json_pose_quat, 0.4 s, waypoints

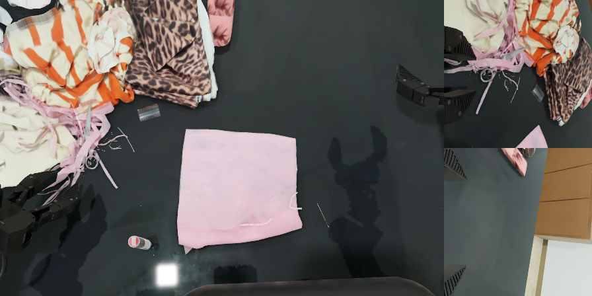R 485 -342 187, 80 21 -56, 27 -96 2, 108. L 307 337 70, 61 -32 -73, -51 -86 -4, 44. Camera 146 34 815, 28 -1 -96, -5 -100 0
{"right": {"position": [0.485, -0.342, 0.187], "rotation": [0.057, -0.874, -0.124, -0.467], "gripper": 0.108}, "left": {"position": [0.307, 0.337, 0.070], "rotation": [0.078, 0.894, -0.253, 0.361], "gripper": 0.044}}

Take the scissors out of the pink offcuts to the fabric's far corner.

{"left": {"position": [0.312, 0.336, 0.073], "rotation": [0.072, 0.895, -0.248, 0.362], "gripper": 0.043}}
